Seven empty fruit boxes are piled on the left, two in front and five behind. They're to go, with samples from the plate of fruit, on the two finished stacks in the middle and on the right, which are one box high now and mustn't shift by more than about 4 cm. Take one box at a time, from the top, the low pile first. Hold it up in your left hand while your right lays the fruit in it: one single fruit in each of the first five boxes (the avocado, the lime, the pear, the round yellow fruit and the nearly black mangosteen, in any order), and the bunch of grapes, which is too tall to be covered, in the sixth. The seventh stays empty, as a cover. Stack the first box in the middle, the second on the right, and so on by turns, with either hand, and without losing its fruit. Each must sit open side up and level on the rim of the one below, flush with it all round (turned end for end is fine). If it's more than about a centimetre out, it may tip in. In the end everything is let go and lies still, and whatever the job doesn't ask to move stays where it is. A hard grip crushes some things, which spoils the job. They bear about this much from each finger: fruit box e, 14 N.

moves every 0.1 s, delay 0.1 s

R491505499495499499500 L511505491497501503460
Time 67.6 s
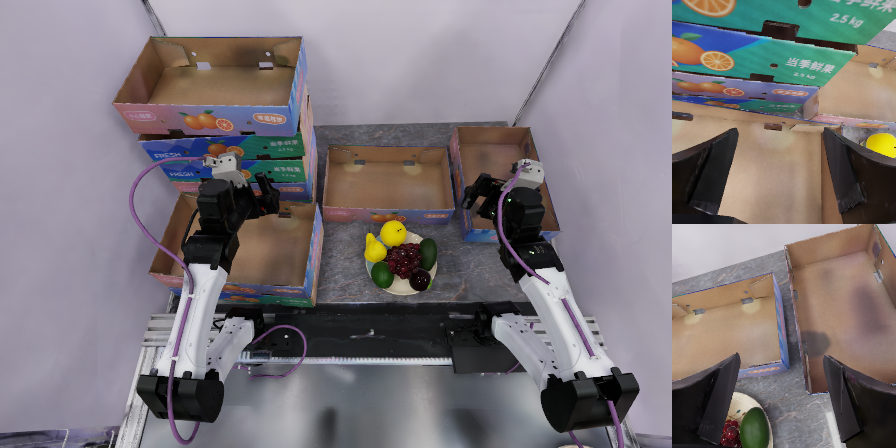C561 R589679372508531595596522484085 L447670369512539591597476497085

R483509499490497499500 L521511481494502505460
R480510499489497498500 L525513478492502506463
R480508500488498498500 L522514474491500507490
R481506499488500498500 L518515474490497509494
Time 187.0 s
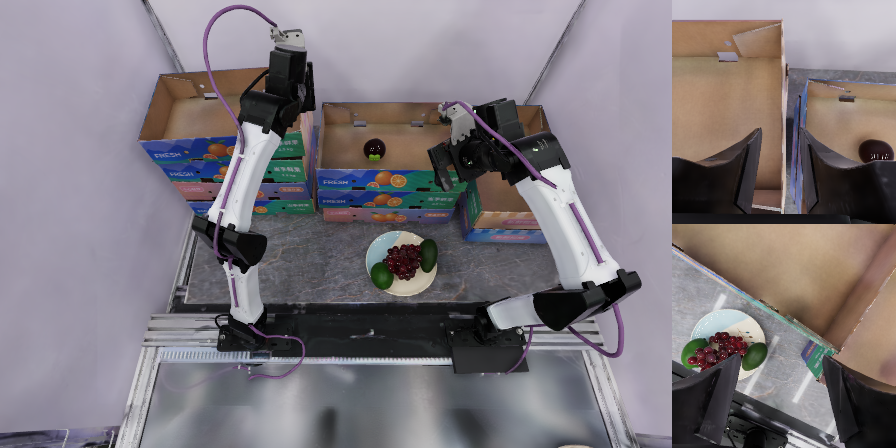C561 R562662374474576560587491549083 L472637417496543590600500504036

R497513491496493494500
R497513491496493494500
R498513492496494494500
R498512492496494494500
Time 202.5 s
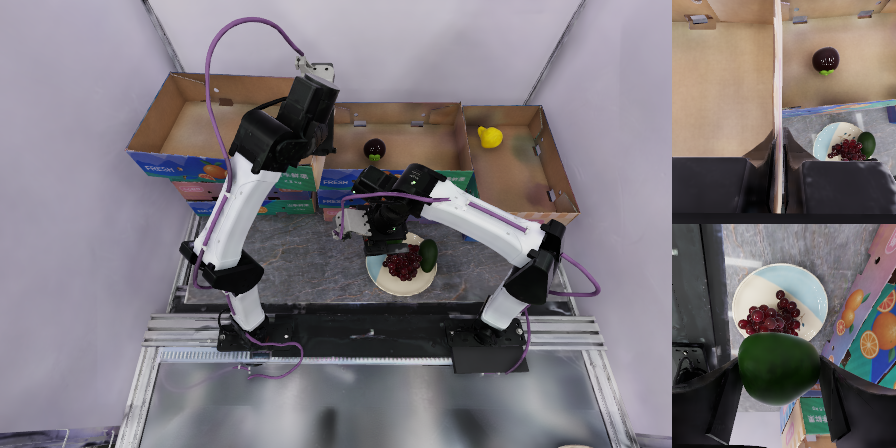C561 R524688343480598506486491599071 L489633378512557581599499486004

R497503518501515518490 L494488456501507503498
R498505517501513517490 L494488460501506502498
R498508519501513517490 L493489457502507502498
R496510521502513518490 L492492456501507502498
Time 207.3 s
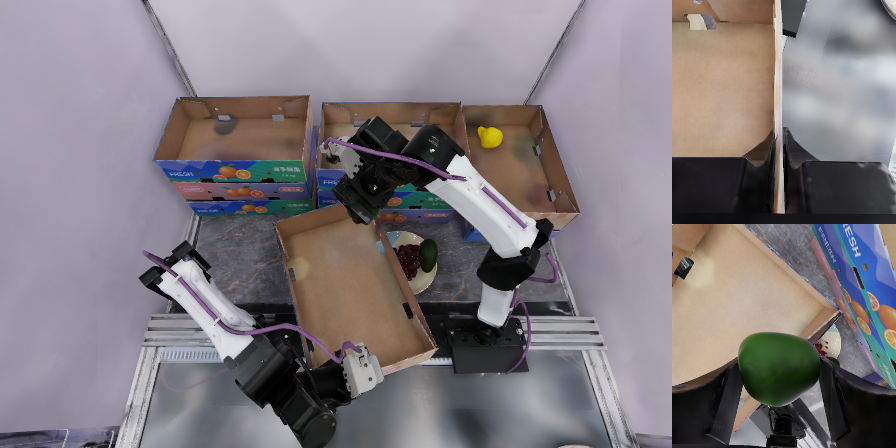C561 R509662350457587525556503583071 L510681265579556523530496405004

R489493502505505504490 L505505511506510502498
R488493504505505504490 L504505510505508502498
R487494505505504504490 L504506510505508502498
R486495505505504504490 L503506511505507502498
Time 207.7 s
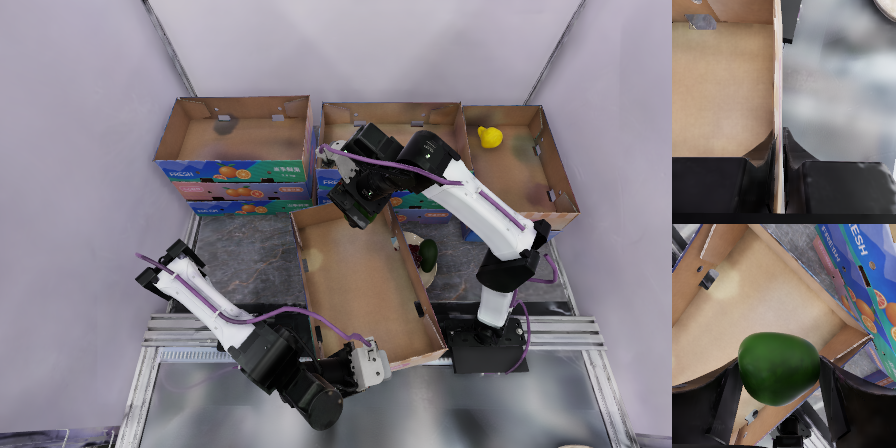C561 R507662348458587527558502582071 L513681267581556517523497403004

R486494505505504505490 L503506511505506502498
R489492506505504506490 L500506508504505501498
R491491507504503506490 L499507506504504501498
R493491508504503505490 L497507506503503501498
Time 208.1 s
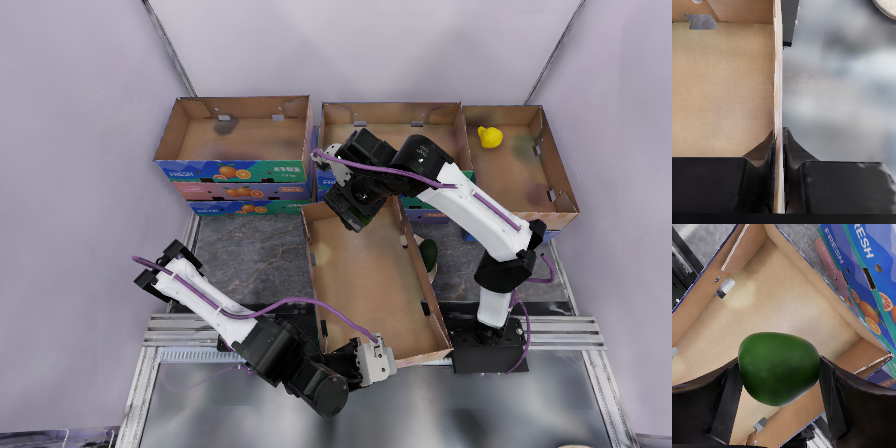C561 R505663347459587528558502581071 L515680268581556515519498402004

R494490507504503505490 L497506506503502501498
R494490507504503505490 L497506507503501501498
R494490507504502505490 L496506507503500501498
R495491507504502505490 L497506506503500501498
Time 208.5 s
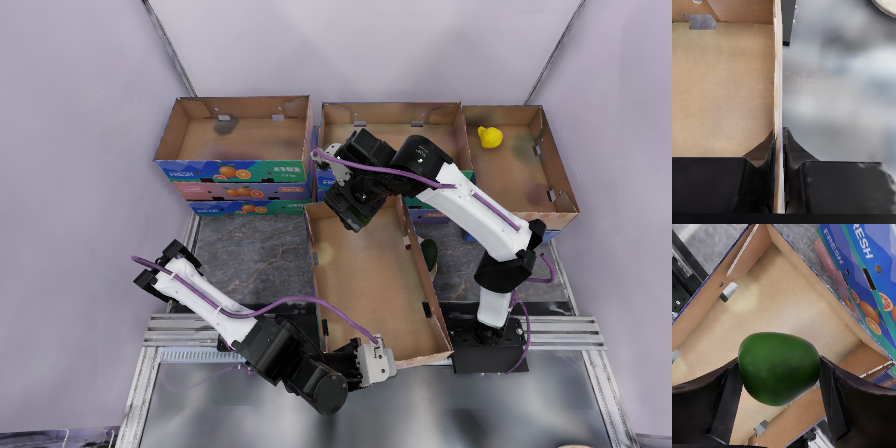C561 R505663348458586529560502580071 L515681268582556513517499401004

R496492505503501504490 L498503504
R498493503502501503490 L499501503
R500494501
R501495500
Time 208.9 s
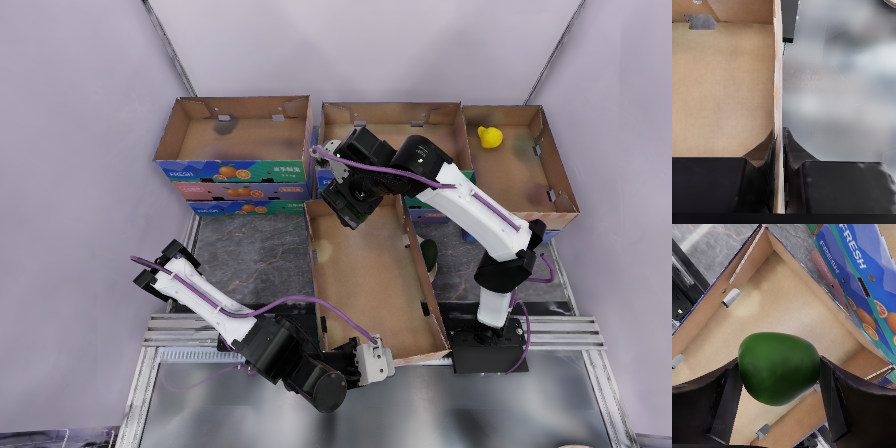C561 R503662349456584531560502580071 L514682269581557514516501401004

R501496500
R502499500
hold
hold
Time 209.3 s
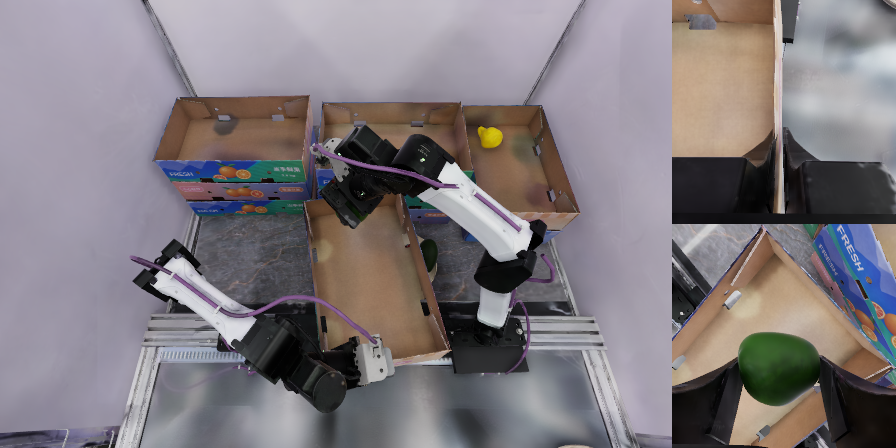C561 R503661349455584532561502580071 L514682269581557514516501401004

hold
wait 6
R502515498497499496490
R503530498495499492490
R503541498493499490490
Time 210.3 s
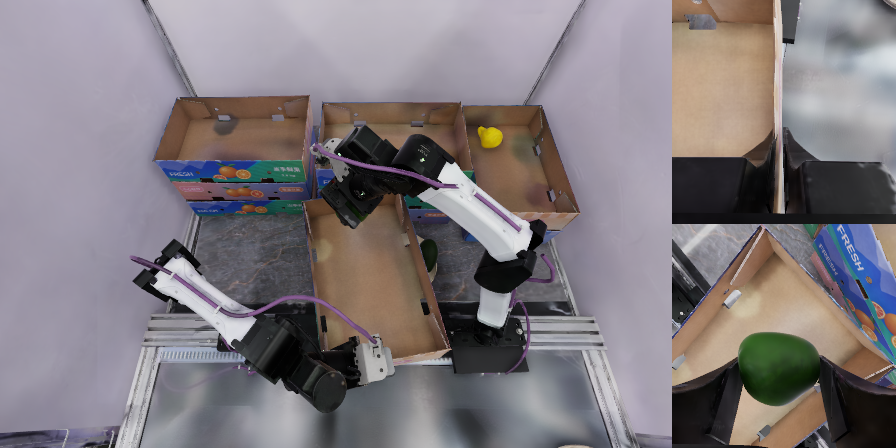C561 R503661349455584532561502580071 L514682270581557514516501401004

R502547499491499489490
R500547501491499490490
R499550502491499490490
R498542503492500492490
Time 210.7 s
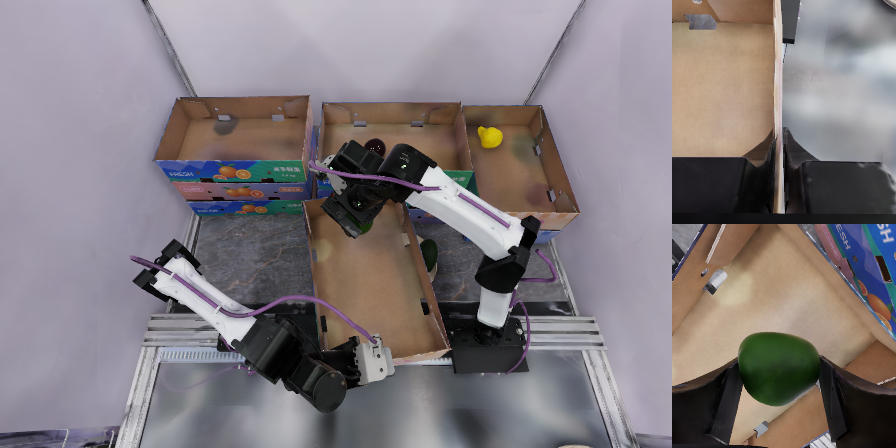C561 R506674348467591525561500579071 L514682270581556514516501401004

R497545503493499492490
R496545504493499493490
R497542503494499494490
R497538503496499496490
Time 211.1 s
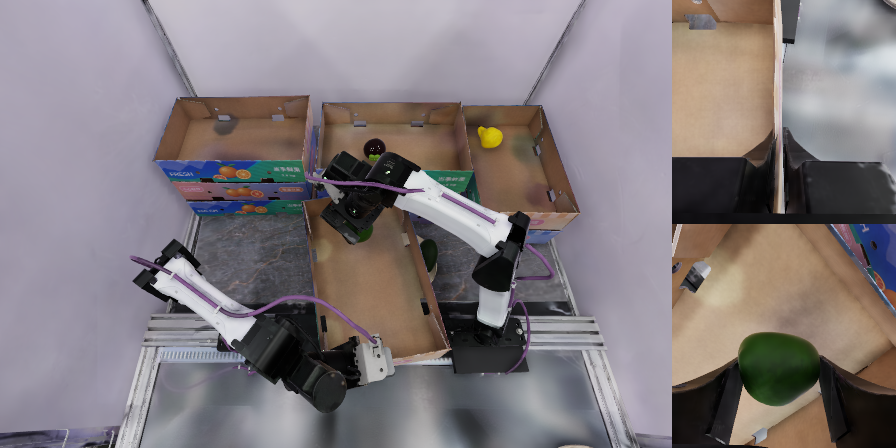C561 R506683348472594521561500579071 L514682270581556514516501401004

R497528503497499497490
R497521503
R497512503
R498512502
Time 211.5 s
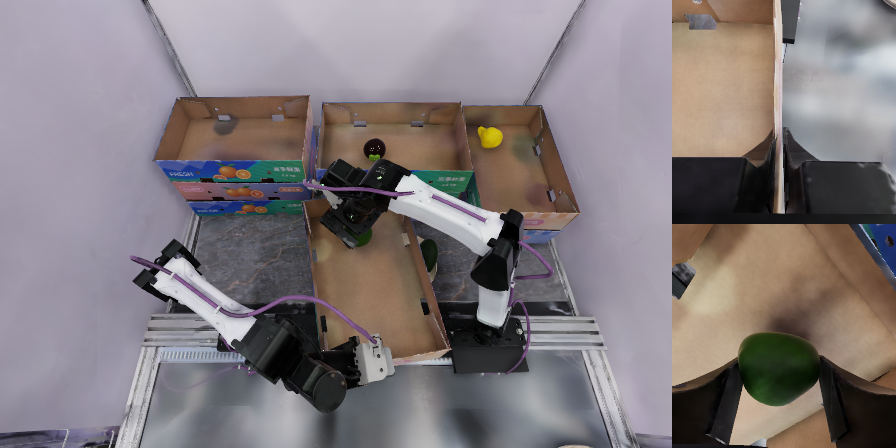C561 R506689348475595519561500579071 L514682270581556514516501401004

R500508501498499499514
R500505501498499499514
R501484501500499502514
R500463501502499504500
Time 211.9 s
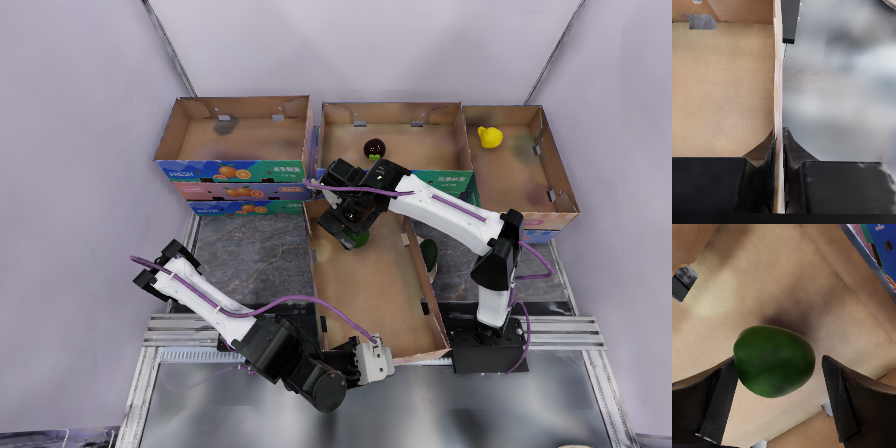C561 R505689348474595519561501579083 L514682270581556514517501401004

R498446501505500507500
R499441500506502508500
R498459496507506506462
R495475494508511504462
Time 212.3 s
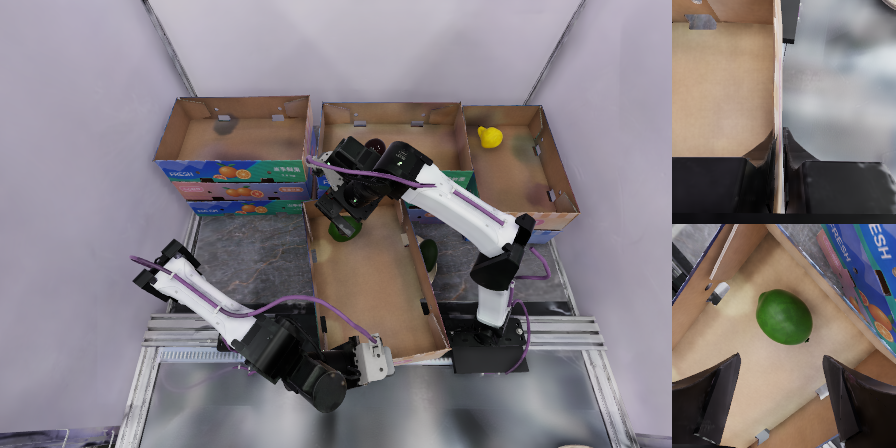C561 R503670350461588527561503579079 L514682270581556514517501401004

R488489494510516503473
R482488494514519506500
R478487498517522509500
R476488502519524512500
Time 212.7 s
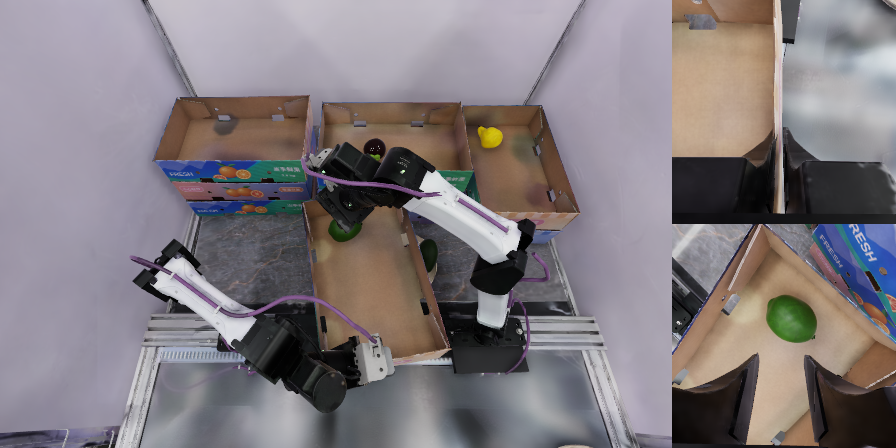C561 R500667348462585536568499574046 L514682270581557514517501401004

R475490505519526513500
R474490506520526514500
R473489507521527515500
R473494506521527514500
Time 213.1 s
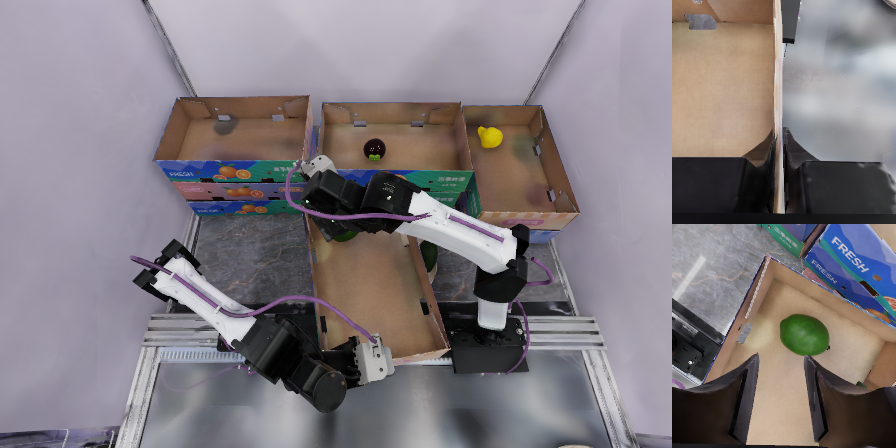C561 R492664345463573558581495558046 L514682270581557514517501401004

R473499506520527512500
R473506506520527511500
R476508506520526510500
R480503505520525512500
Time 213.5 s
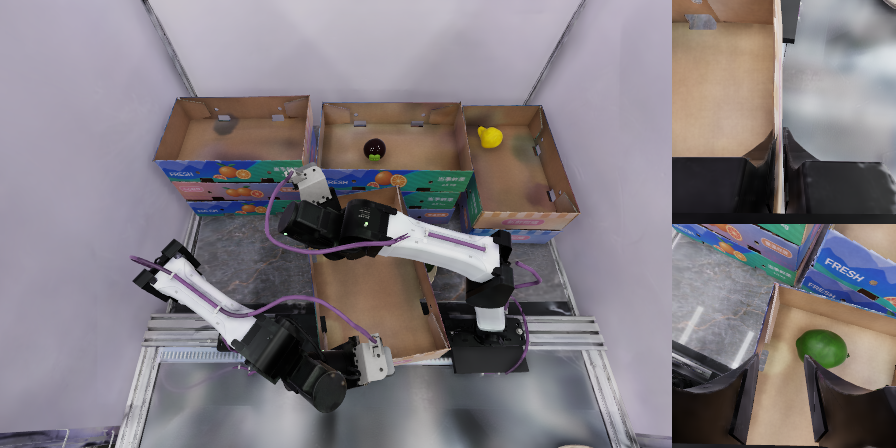C561 R484665344471559575592495540046 L514682270581557514517501401004

R486498503518522512500
R491496502516518511500
R497506499513513508500
R502515496509509504500
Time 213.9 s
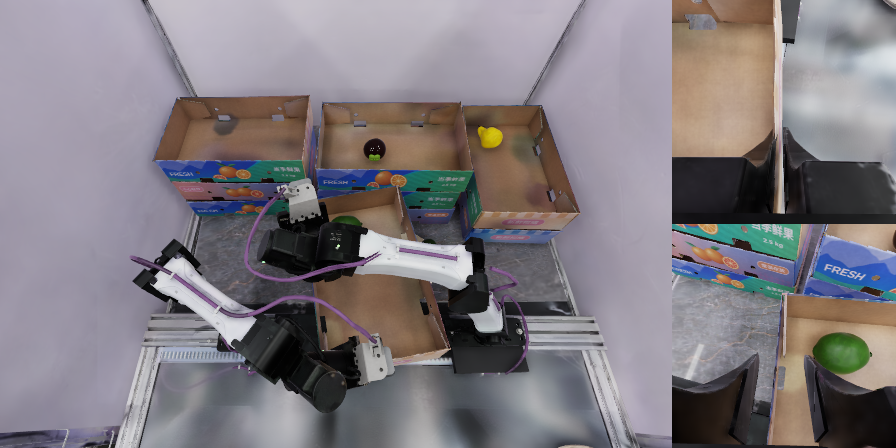C561 R479667344479547586597499525046 L514682270581557514517501401004

R503522494507507502500
R504511495505505502500
R503503495506504504500
R504501496505503504500
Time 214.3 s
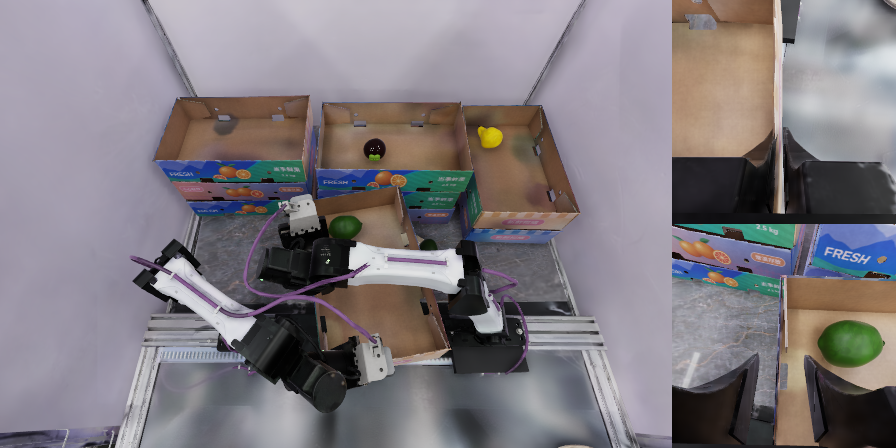C561 R478675342483544588598499519046 L514682270581557514517501401004

R505504495505503502500
R505501495505502502500
R505498496505502503500
R506499496505502502500
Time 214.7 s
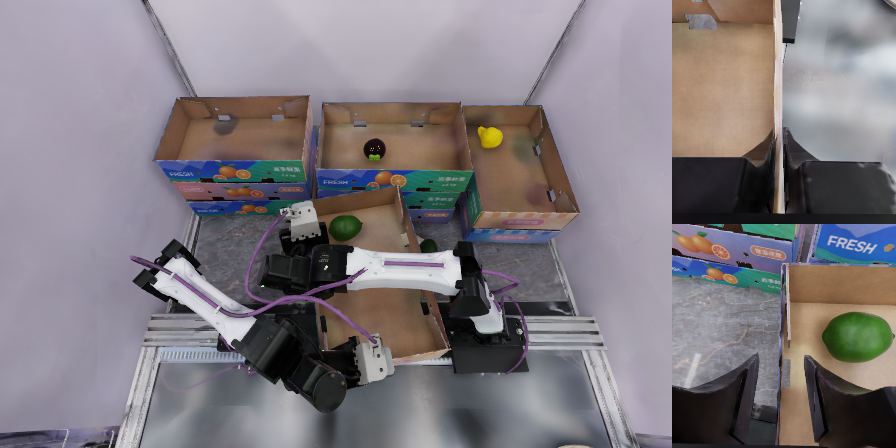C561 R478679340483543589598499519046 L514682270581557514517501401004

R506497496505503503500
R506496496505503503500
R506495497505502502500
R506495497504502501500
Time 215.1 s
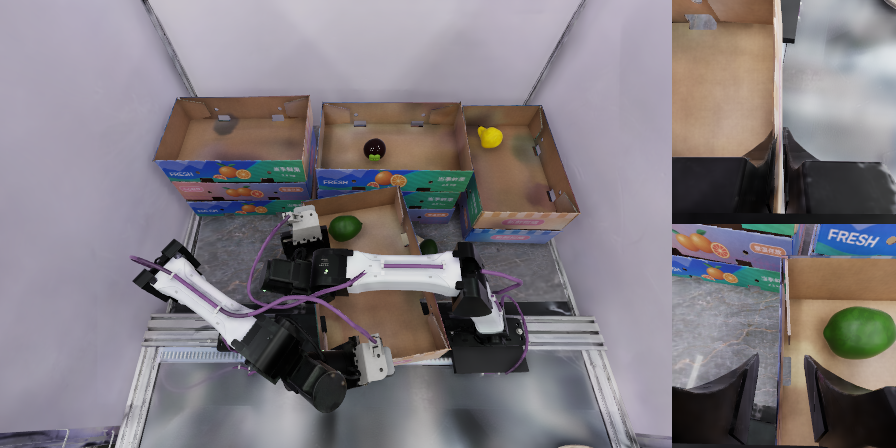C561 R478680340483542589598501518046 L514682270581557514517501401004

R506496497504501500500
R506496497504501499500
R506496498504501499500
R506496498504501499500
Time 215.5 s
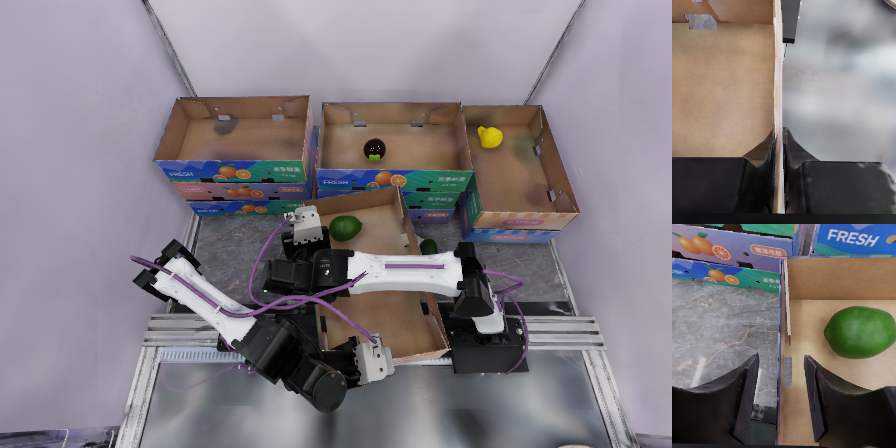C561 R478680340483542589598503518046 L514682270581557514517501401004

R505496498503501499500
R504497499
R503497500
R503498502
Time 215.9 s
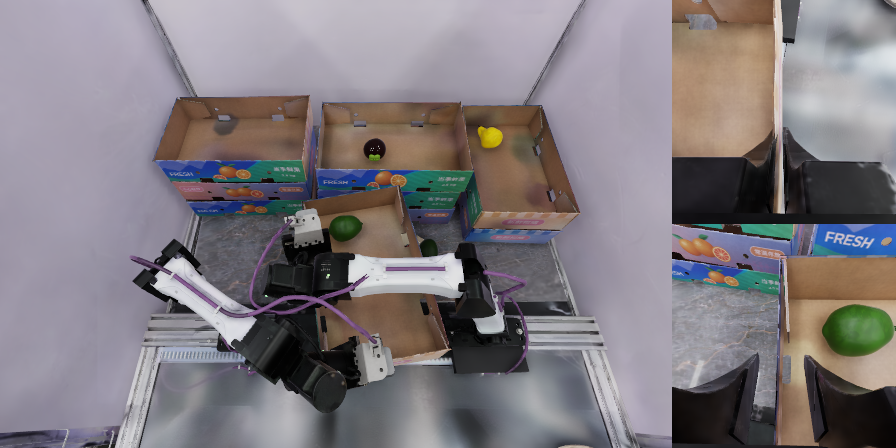C561 R479679339483540590598502518046 L514682270581557514516501401004

R503498501
R502499501
hold
hold
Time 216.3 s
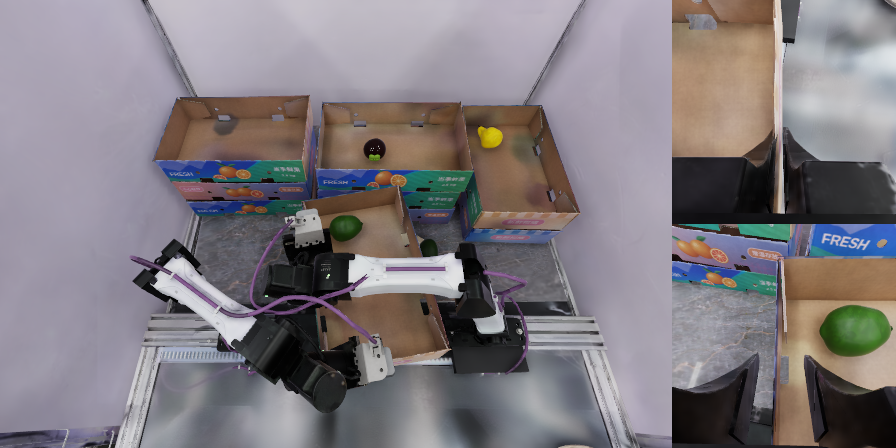C561 R480679339484539591599501517046 L514682270581557514516501401004

hold
hold
R500499501500500500460
R500499501500500500460
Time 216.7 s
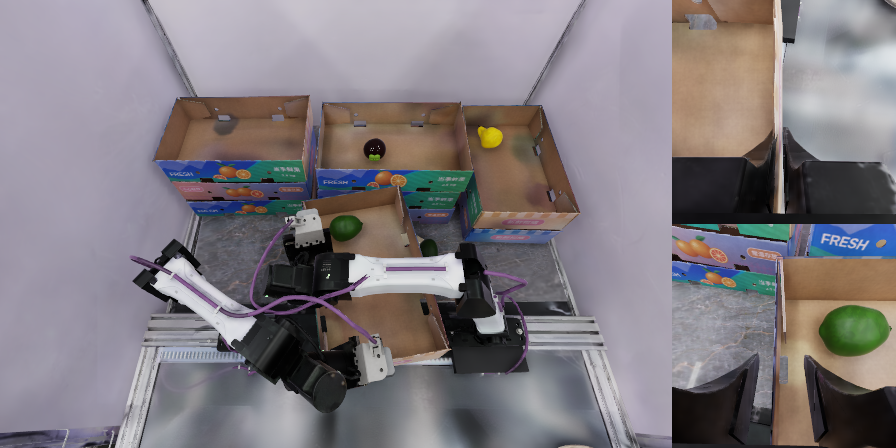C561 R480679339484539591599501517040 L514682270581557514516501401004

R499500501500500500467
R500500500500500500495
L500495501500499500540
L500491501500499500540
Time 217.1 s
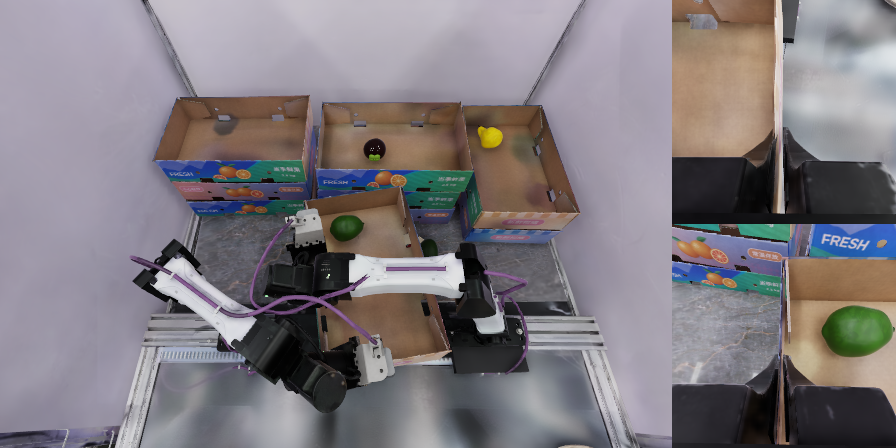C561 R480679339484539591599501517004 L514682270581557514516502401007

L500476500499499500536
L502460497498500500505
L503452495497501499500
R500500500 L496454492
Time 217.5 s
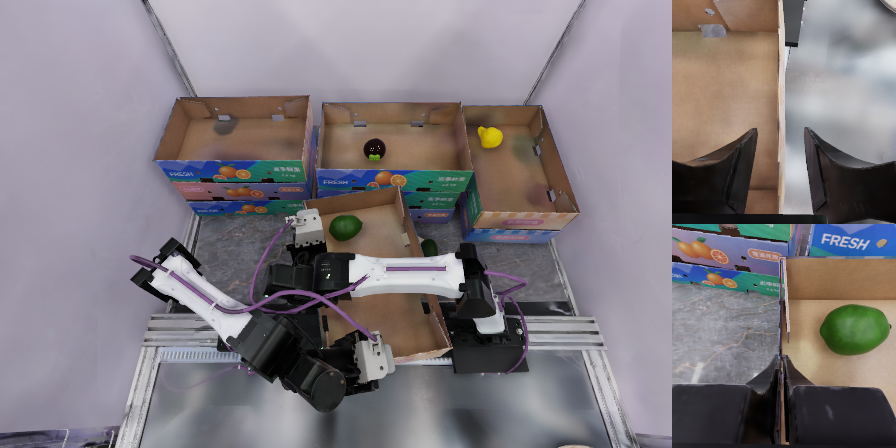C561 R480679339484539591599502517004 L514675270582556516517503401046

R500500498500499499497 L488463489500500502500
R499500498 L486472488500500503500
R494502491500494498497 L481477479500499502500
R488503483500489498497 L478481476499496502500
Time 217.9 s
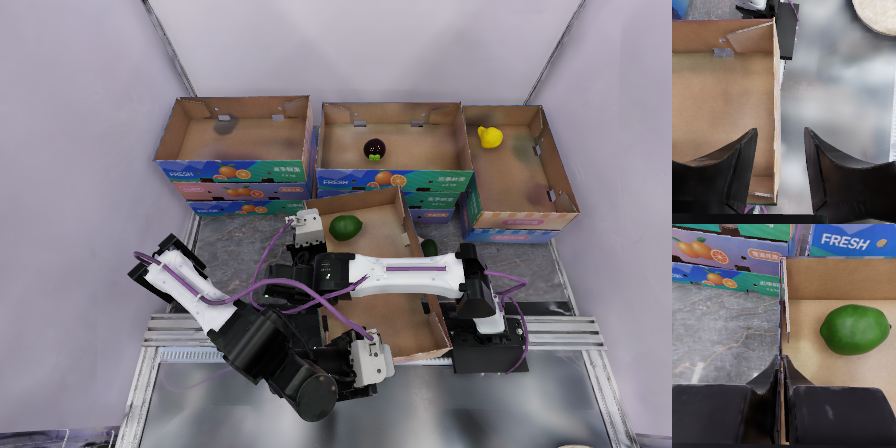C561 R480679339484539591599502517004 L513661268583554515516503401046

R484504479500486498497 L477482473499496501500
R478503472500481499497 L474483475498494500500
R473501469499478500497 L469486479498493499500
R474501471499479501497 L471488483497493498500
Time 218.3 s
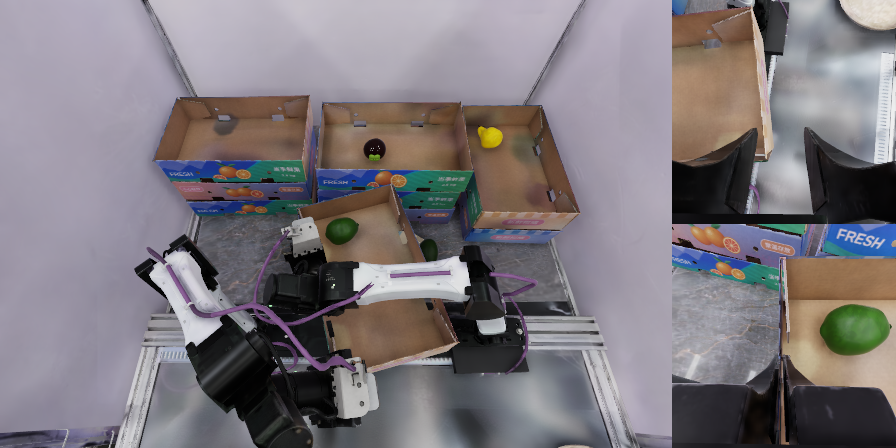C561 R478680335478538590597498525004 L507656259583554515514505401046

R476496468498475502497 L474495498496491498479
R481496475498481502497 L484500508496491499479
R486495482498486502497 L491501510497492499485
R485494489499491503497 L495499506497495499500
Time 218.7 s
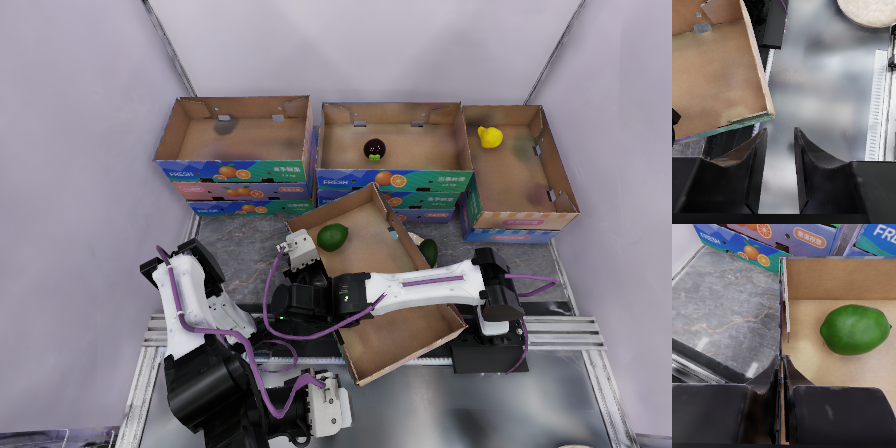C561 R474681328462539584590497543004 L499654255583553518518504402025

R488499492499493502497 L497498503497496499500
R490501493499494501497 L497498502497497500500
R491501493498495501497 L497498501497498500500
R493500494498496501497 L498498500497499500500
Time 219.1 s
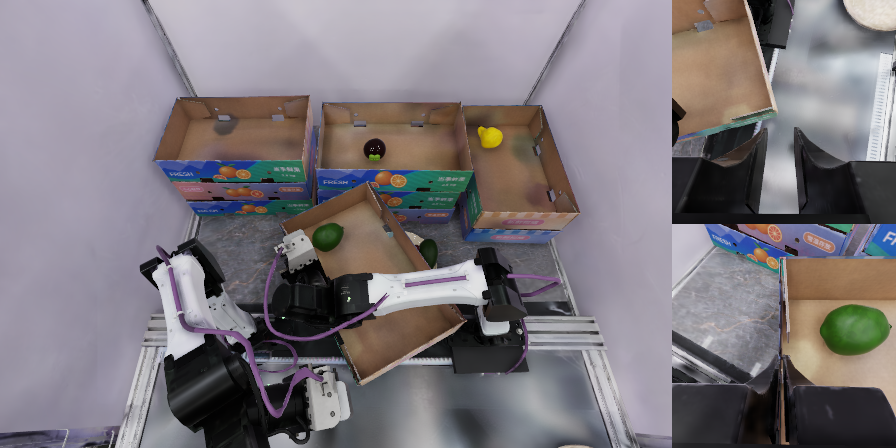C561 R473680327459539582589497546004 L499654256583552520521504402025

R495499495499497501497 L499497499
R496499497 L499497498
R498499498 L499497499
hold
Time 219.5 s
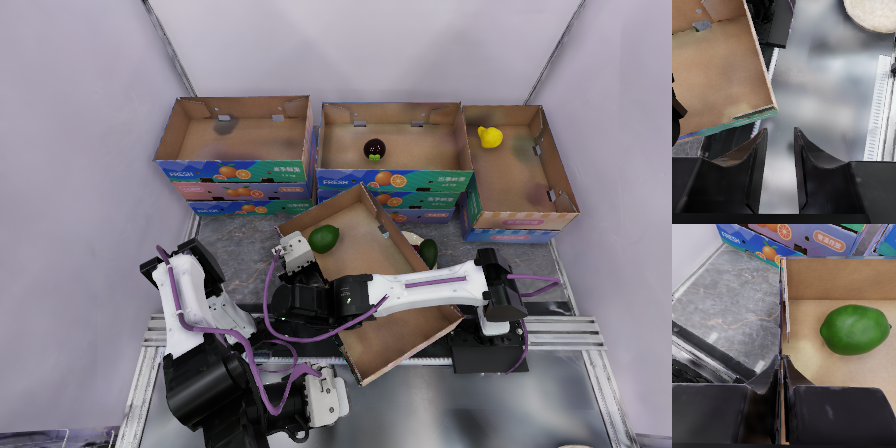C561 R471680326455540580587499549004 L498653257583553520523502403025

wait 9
R499500489499495501497 L501501504500498500500
R498499478498489501497 L503500510501496501500
R505494471498481501497 L505499511501493501500
R510487469498476501497 L508497511502491501500
